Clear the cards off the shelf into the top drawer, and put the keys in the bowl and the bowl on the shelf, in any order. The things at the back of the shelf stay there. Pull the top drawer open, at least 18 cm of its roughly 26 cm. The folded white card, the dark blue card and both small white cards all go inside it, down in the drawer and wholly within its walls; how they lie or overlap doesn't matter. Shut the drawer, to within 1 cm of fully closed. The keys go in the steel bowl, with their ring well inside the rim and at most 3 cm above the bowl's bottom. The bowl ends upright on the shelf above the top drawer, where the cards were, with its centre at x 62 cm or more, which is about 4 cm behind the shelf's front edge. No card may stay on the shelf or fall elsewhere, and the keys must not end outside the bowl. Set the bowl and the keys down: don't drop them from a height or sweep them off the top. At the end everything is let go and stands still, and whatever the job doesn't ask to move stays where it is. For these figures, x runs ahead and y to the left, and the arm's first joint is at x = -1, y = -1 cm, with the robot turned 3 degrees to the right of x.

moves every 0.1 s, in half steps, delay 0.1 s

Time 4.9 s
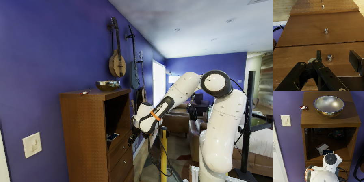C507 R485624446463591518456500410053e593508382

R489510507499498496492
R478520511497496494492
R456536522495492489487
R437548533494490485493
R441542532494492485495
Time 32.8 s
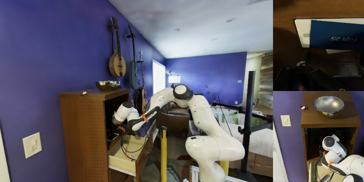C507 R434618467445580525459500409084e580536439

R500506498
R500506498
R500506498
R500506498
R502506498
R502506498
R502506498
R502506498
R502506498
R505512497
R509520495
R515518492498498498500
R522516489
R532514486497498495500
R541514482
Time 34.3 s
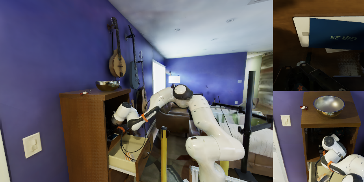C507 R434618467445580525459500409084e580536439

R552516477497500494500
R562516474497500494500
R571516472495502491500
R577518470497502492500
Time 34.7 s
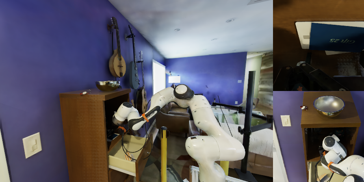C507 R436618466445580523460499408084e582535439

R579518469497502490500
R581518469497502490500
R581518469497502490500
R579518471499504490500
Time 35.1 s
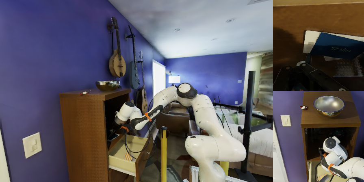C507 R442618464446582521461498408084e586533438

R579520471500504488500
R579520471500504488500
R579520471500504488500
R579520473500502488500
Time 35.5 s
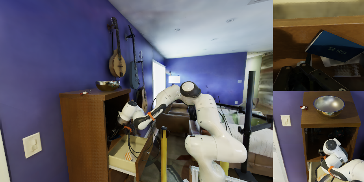C507 R448618461448583520460498408084e591531436

R579520473500502488500
R500500500500500500500
R500500500
R492500503
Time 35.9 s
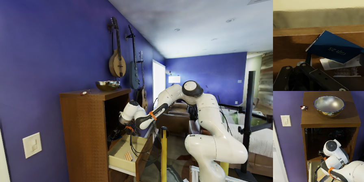C507 R450618460449584520460497408084e593530435

R496500501
hold
hold
hold
